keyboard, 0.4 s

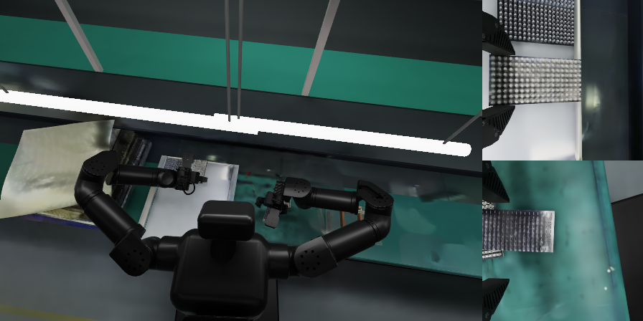R 169 1189 443, 1 99 12, -96 -2 30, 95. L -202 1202 609, 6 91 41, 99 0 -14, 67. Camera 1260, 2 86 51, 100 -2 0

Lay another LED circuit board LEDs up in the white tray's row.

R> d3 f3 s4 e1 x1 L> a4 f1 w2 x11
